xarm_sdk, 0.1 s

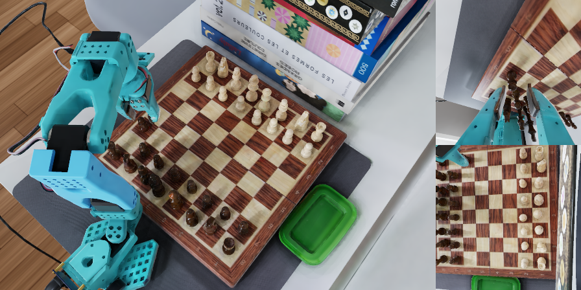R 143 102 64, 2 -1 -100, 60 -80 2, 22. Camera -4 -174 548, 33 30 -89, 66 -75 -1
arm.set_servo_cartesian([143.0, 102.1, 63.9, 179.0, -0.6, 37.0])
arm.set_gripper_position(169)

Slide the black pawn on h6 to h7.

arm.set_servo_cartesian([143.0, 102.0, 52.6, 179.1, -0.3, 37.0])
arm.set_gripper_position(170)
